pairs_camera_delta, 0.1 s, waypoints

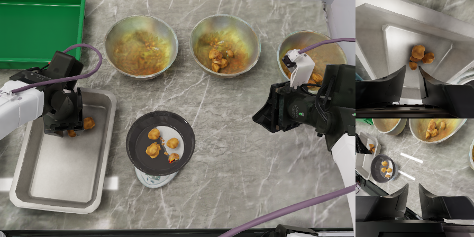R 190 -13 763, -55 -25 79, 83 -23 50, 30. L -270 27 853, -11 20 97, 99 -8 13, 36. Camera 848, 8 -37 -93

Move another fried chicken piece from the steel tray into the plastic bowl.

R: position x=+0 y=+0 z=+0 rotation rx=+0.2 ry=+0.2 rz=-0.3 grip=+1 | L: position x=+2 y=+0 z=+13 rotation rx=+0.9 ry=+0.2 rz=-1.3 grip=+1
